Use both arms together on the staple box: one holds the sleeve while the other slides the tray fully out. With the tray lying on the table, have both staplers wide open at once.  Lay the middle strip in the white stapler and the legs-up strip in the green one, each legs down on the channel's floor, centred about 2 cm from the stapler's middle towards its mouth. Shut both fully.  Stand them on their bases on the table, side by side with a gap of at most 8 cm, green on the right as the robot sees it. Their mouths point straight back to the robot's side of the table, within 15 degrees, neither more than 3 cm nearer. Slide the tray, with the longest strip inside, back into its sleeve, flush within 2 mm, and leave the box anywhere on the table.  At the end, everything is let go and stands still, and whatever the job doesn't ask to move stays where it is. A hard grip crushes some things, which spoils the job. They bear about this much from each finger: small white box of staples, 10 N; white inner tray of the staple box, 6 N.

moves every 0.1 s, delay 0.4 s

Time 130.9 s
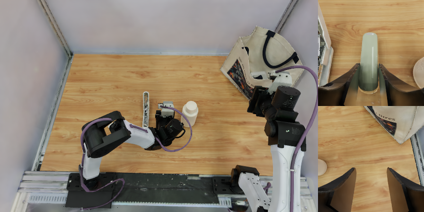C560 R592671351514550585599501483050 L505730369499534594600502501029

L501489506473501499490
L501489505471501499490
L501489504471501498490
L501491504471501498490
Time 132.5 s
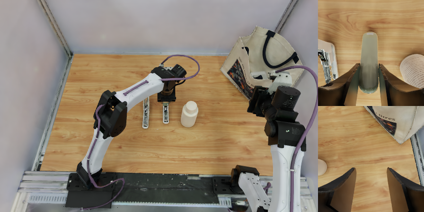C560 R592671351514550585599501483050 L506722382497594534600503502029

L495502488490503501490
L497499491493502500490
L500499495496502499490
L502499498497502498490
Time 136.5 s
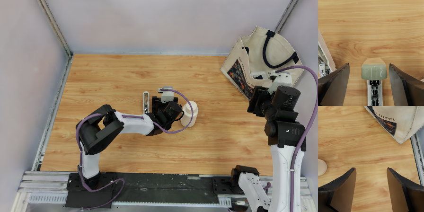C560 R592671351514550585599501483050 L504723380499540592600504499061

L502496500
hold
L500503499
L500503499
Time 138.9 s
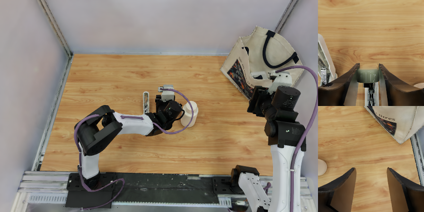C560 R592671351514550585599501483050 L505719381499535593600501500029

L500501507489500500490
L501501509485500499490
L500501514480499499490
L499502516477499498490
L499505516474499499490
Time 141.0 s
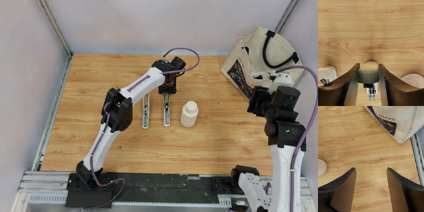C560 R592671351514550585599501483050 L507725396498592538600503499029

L500499504
L500499504
L499499504
L500499503
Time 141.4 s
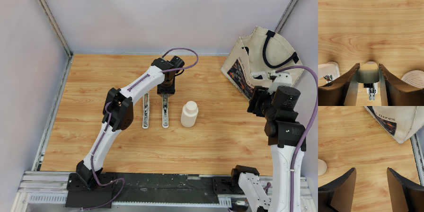C560 R592671351514550585599501483050 L506725394497594534600504498029

L500499502
hold
hold
L501500500501500500530
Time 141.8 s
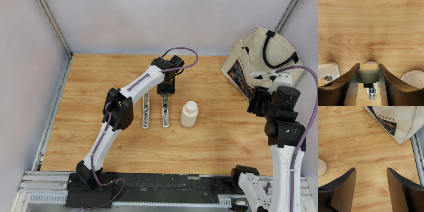C560 R592671351514550585599501483050 L506725394498594534600503499029

L501500500501500500530
L501500500501500500525
hold
hold
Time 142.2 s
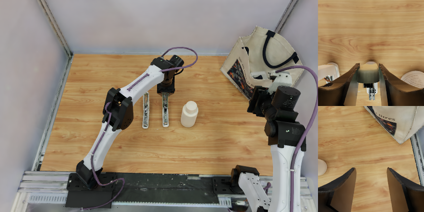C560 R592671351514550585599501483050 L506725395498594534600503499031

hold
hold
L498491488504500501500
L498482477507500501500
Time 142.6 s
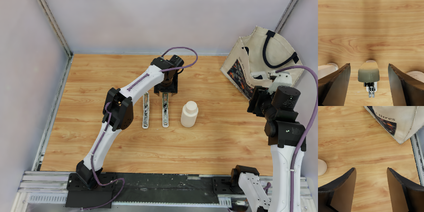C560 R592671351514550585599501483050 L506725395498594535600503499058

L497469469511499500500
L506450470517499496500
L501453471516496494500
L490468471510492495500
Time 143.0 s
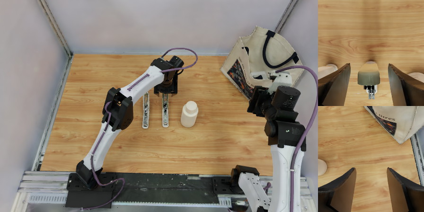C560 R592671351514550585599501483050 L503728392495594533600506499058

L482486473505490496500
L477498473500488497500
L474502472498487497500
L473499471498486496500
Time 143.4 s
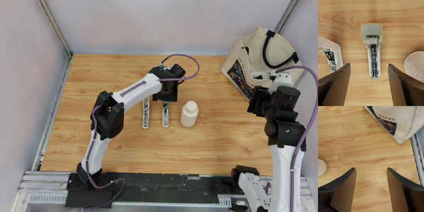C560 R592671351514550585599501483050 L504717379498590543600503498058

L471497472497485495500
L468498474496485494500
L467500476495484493500
L463504478493483493500
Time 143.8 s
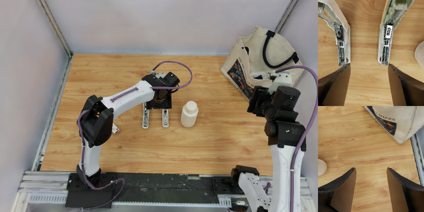C560 R592671351514550585599501483050 L496719370494592539600504506058

L462506480491482493500
L466505483492484494500
L465506483491484494493
L464507482490484494493
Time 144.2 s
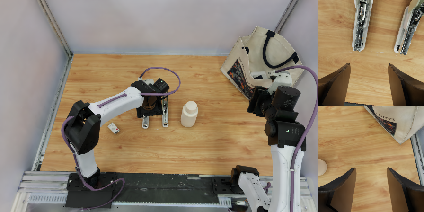C560 R592671351514550585599501483050 L485720361492594534598501519058

L465507482490485494494
L463507483490485494500
L463508482489485494500
L466508483490486494500
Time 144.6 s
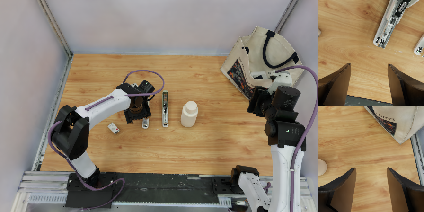C560 R592671351514550585599501483050 L471723356491596525593499537052

L464508488489486494500
L465508492489487494500
L466508495489488495500
L472508498489491496500
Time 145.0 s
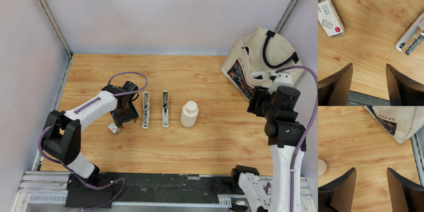C560 R592671351514550585599501483050 L460725353492598516587499550051

L480508498490495496500
L485508499490497497500
L488505502491498497500
L491501504493498497500
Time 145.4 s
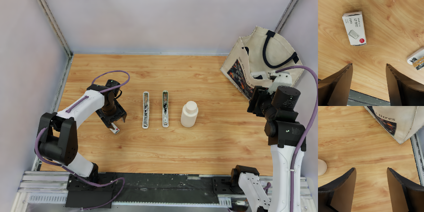C560 R592671351514550585599501483050 L447727355495599509575498566051

L494499505495498497500
L495499503495499497500
L495499502495499497500
L494499503495498497500
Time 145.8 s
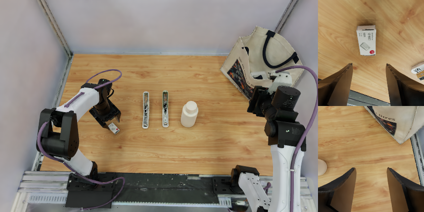C560 R592671351514550585599501483050 L442730356496600503572501569051

L494499503495498498500
L497498501495499498500
L500498499496500498500
L501497498496501498500
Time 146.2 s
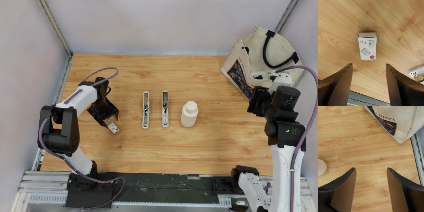C560 R592671351514550585599501483050 L440731358497600501570501571051

L501497497496501498500
L501497497496500498500
L501497498496500498500
L501498498497500499500
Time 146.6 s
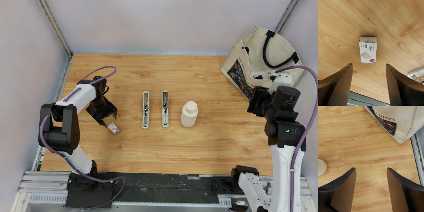C560 R592671351514550585599501483050 L438731359497600500570502572051

L501499498
L500500497
hold
hold
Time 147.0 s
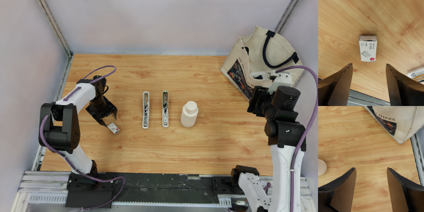C560 R592671351514550585599501483050 L439731359499600498570502572051

hold
hold
L500510501
L499518502
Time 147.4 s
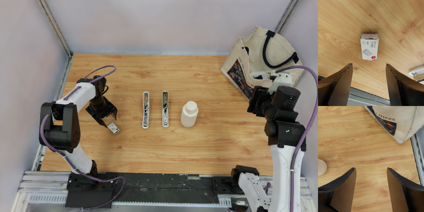C560 R592671351514550585599501483050 L439730358499600497570503571051

L499524501
L498526499
L498522497
L498518498
L499516499
L499517497
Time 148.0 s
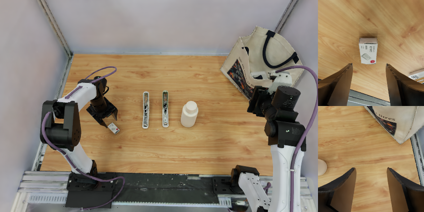C560 R592671351514550585599501483050 L439735358499600496570504571051

L499517496
L499517495
L499517495
L499514495
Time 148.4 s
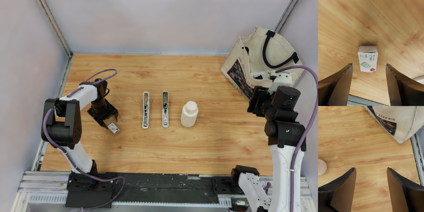C560 R592671351514550585599501483050 L438738359499600497570503571051

L499511495
L499508495
L499507495
L499506495
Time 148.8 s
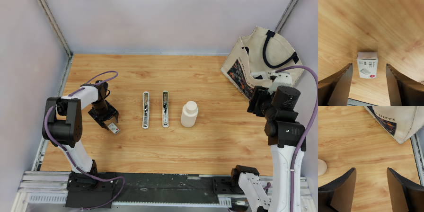C560 R592671351514550585599501483050 L438741359499600497570503571051

L499503498
hold
hold
hold
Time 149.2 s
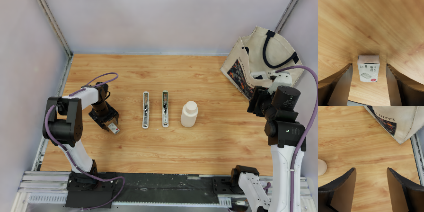C560 R592671351514550585599501483050 L438743358499600496570504571051

hold
L500500498500500500484
L500500498500500500484
L500500499500500500488
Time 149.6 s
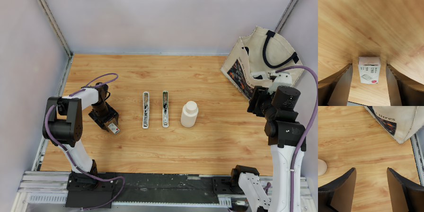C560 R592671351514550585599501483050 L438743358499600497570503571051

hold
L500498502
L500498502
L500498502500500500494
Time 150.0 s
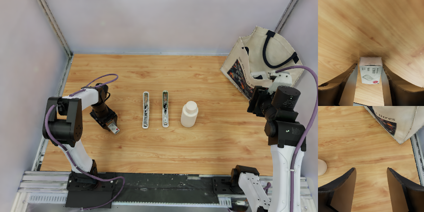C560 R592671351514550585599501483050 L438743357499600496570504571035

L500498502500500500494
L500498502501500500495
L500498503
L501499503
L501499502
R487500500505495495500 L501488502
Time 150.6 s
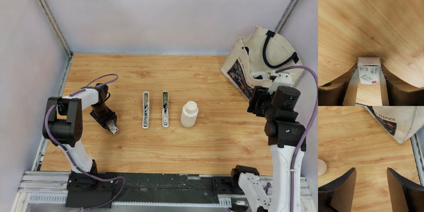C560 R592671351514550585599501483050 L438743357499600496570504571030

R474500500509489491500 L501477502
R464500501513485488500 L505465505501494500500
R463495501516485486500 L509456506501488500500
R468491504518488485500 L513455506500481500500
R469492506519489484500 L516459502499476500500
R471494507518490484500 L519463500497473500500
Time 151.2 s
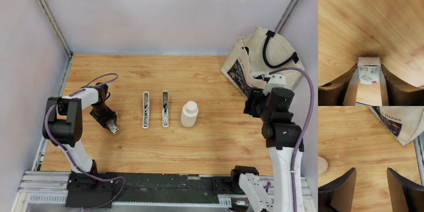C560 R584673351506547588600497495050 L438740358499600497570503572030

R472493506519491485500 L520464499497472500500
R472489506520491485500 L520462501498471499500
R471488506520491486500 L519461502499470499500
R470488506520490486500 L514471499498477500500
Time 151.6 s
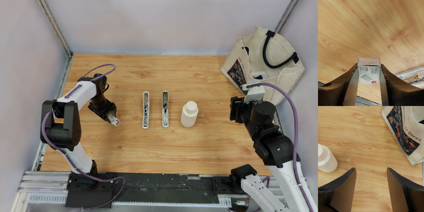C560 R571672350494534594598486512050 L441730362499600499558501581030

R469488505520490486500 L509481496498485500500
R467488505521489486500 L505491493498491500500
R464488504520487486500 L503494493498495500500
R463489504520487486500 L503494495499497500500
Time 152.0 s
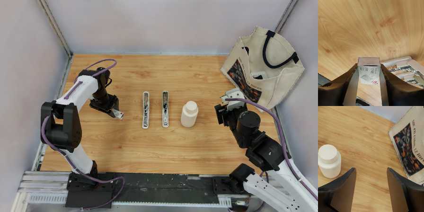C560 R557672351480519596591468525050 L446719365500600499534501594030

R461490504520486486500 L503494495
R459491502520485486500 L503494497
R458491501520483487500 L503495498
R455489499520482487500 L501496500
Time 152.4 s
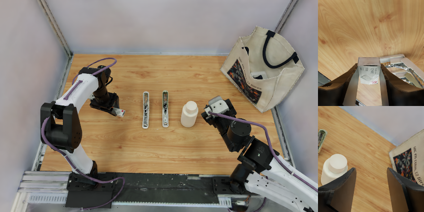C560 R546671352468507594581451531050 L446718364500600497527503596030

R454489498520481487500 L500498501
R452489496520480487500
R453490495520479488500
R453490494520479488500
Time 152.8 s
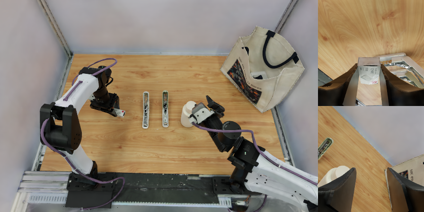C560 R534671353455499589568435533050 L447717363500600496526503596030

R452491493519479487500
R453489492520478488500
R452489492520478488500
R452489492521478489500
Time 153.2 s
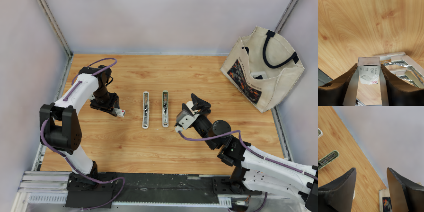C560 R520673354440496580551421534050 L447717363500600497526503596030

R452488492521478490500
R453493492521479492500
R455498493521479493500
R466496494518484496500
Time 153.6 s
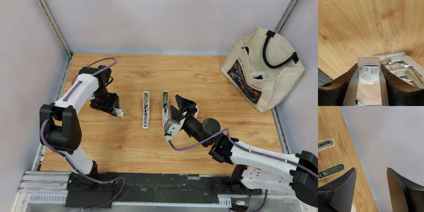C560 R509676353427498568533411533050 L447717363500600497526503596030

R472501495516486497500
R476503495516488500500
R475511497515488499500
R482508498512491500500
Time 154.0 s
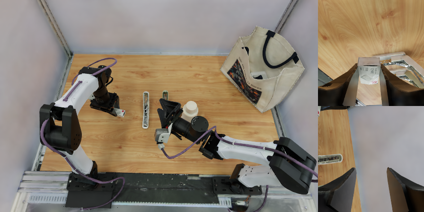C560 R494685351413503550512404525050 L447717363500600497526503596030

R485510497512491500500
R485510497512491501500
R482521497512490499500
R486517497509492499500
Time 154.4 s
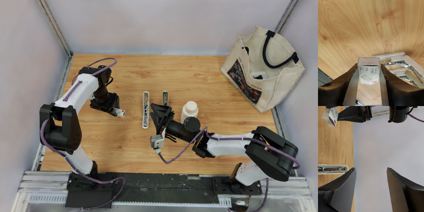C560 R488691351409503542505402519050 L447717363500600497526503596030

R482512498510493500500
R477505500511493502500
R471510502511493502500
R476508501509493501500
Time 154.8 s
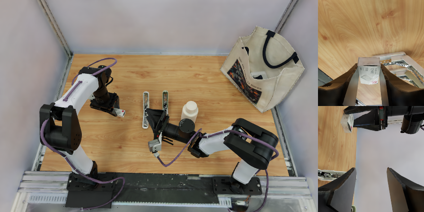C560 R483704350406507534497401513050 L447717363500600497527503596030

R477497501508495502500
R477486501507496504500
R474483503506497505500
R476490501504497503500
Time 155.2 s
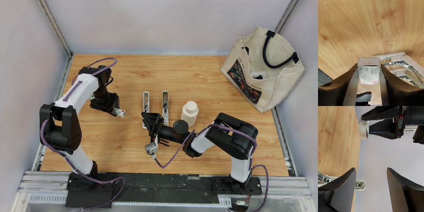C560 R478710351405508531495400508050 L447717363500600497527503596030

R480496499502498501500
R483497499
R485498499
R485501500
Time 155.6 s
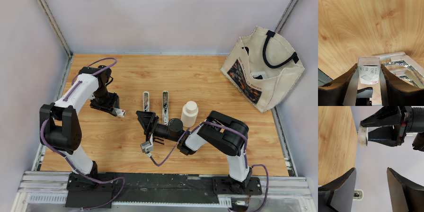C560 R471709354404504528497400503050 L447717363500600497527503596030

R486503501
R487504501
R490504500
R492504499
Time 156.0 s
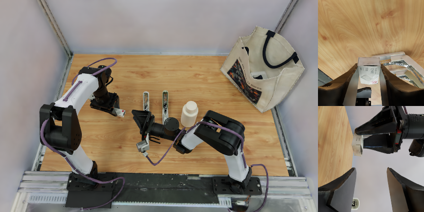C560 R468707354404502527499400502050 L447717363500600497527503596030

R494503499
R495503499
R495502499
R495502498
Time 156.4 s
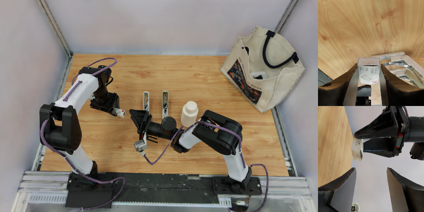C560 R466708354404502527498400502050 L447717363500600497527503596030

R496502498
R497502499
hold
hold
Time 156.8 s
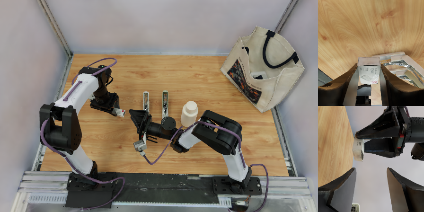C560 R465708354404503527498400502050 L447717363500600497527503596030

hold
hold
hold
R498498502
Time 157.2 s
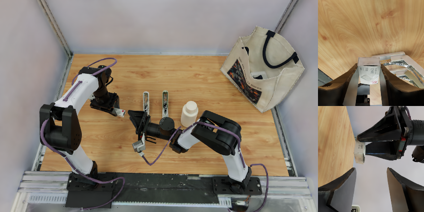C560 R464709354404504527497400502050 L447717363500600497527503596030

R496497503
R494497504
R494498504
R494500504
R494501504
R496501503
R498501502
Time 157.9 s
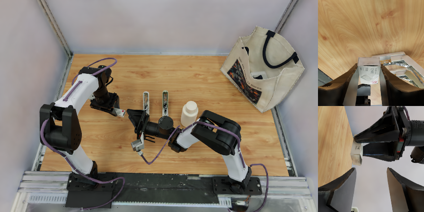C560 R463707355404503527498400501050 L447717363500600497527503596030

R500501500
R501501500
hold
hold
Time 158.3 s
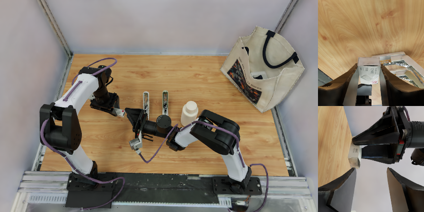C560 R461707356404503527497400502050 L447717363500600497527503596030

L503500499500501500500
L506500498500502500500
L508500498
L510500497500504500500
L510500497500504500500
L509500497500503500500
L509500497500503500500
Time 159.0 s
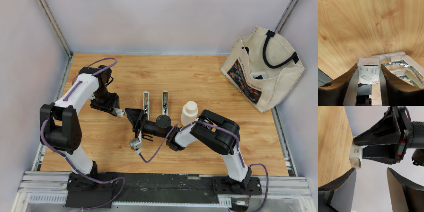C560 R461707356404503527497400502050 L448717363500600497528503596030

L509500497500503500500
L509500497500503500500
L510500496500504500500
L510500496500504500500
